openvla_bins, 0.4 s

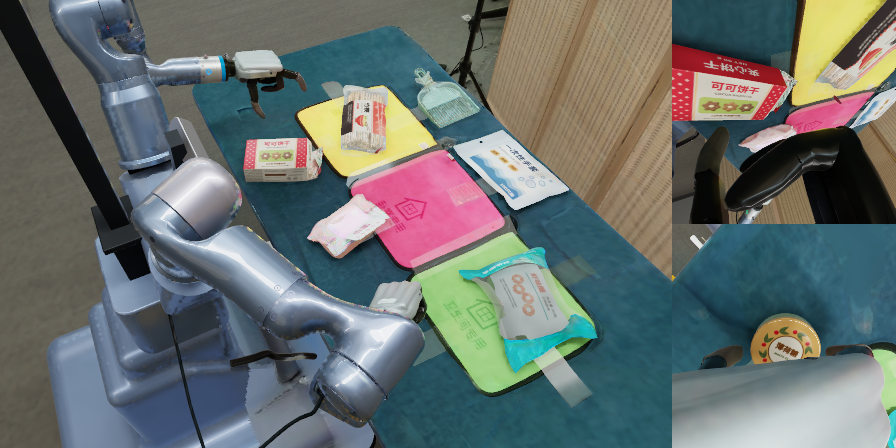R 116 192 991, 2 60 80, 23 -78 58, 84, tips -13 77 135, -19 147 143, -28 81 97, -43 83 85, -58 80 72. L -128 -291 1242, 52 77 37, 82 -57 6, 103, tips 14 64 142, 19 156 142, 37 80 103, 46 81 82, 59 86 68. Camera 934, 0 -62 -78

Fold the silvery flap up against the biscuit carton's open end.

135 135 92 128 140 142 222 128 128 128 128 128 128 128 128 128 128 128 128 128 128 128 144 144 125 143 99 174 230 128 131 127 129 125 129 128 128 128 128 128 128 128 128 128
